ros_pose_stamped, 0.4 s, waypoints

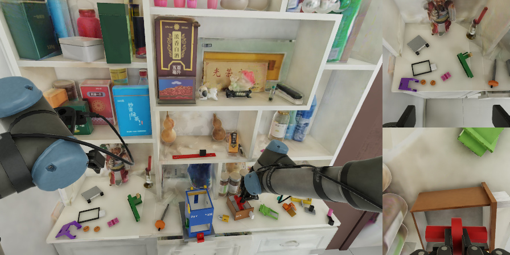R 535 -206 72, 0 30 -95, -100 -9 -3, 13. L 370 363 413, 46 -1 -89, -1 -100 1, 87. Camera -95 108 817, 86 -9 -50, -8 -100 3
right_pose: {position: {x: 0.5354, y: -0.2056, z: 0.0719}, orientation: {x: -0.730, y: 0.666, z: 0.104, w: 0.113}}
right_gripper: {position: 0.0129}
left_pose: {position: {x: 0.3696, y: 0.3630, z: 0.4134}, orientation: {x: 0.972, y: -0.004, z: 0.234, w: 0.004}}
left_gripper: {position: 0.0873}

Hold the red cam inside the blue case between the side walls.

right_pose: {position: {x: 0.5342, y: -0.2069, z: 0.1000}, orientation: {x: -0.731, y: 0.665, z: 0.103, w: 0.115}}
right_gripper: {position: 0.0005}
